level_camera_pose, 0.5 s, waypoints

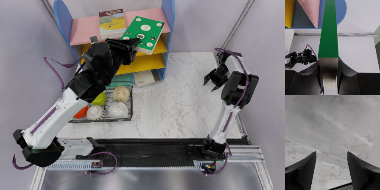R 421 803 515, 2 100 -1, 59 -1 -81, 60. L -37 368 437, 33 6 94, 8 -100 4, 21. Camera 859, -3 87 50, 100 3 0
R605701379502600499559499419060 L491592359533506594508400504021

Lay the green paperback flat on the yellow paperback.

R605701379502600499559498419060 L476587371508502600504400501008
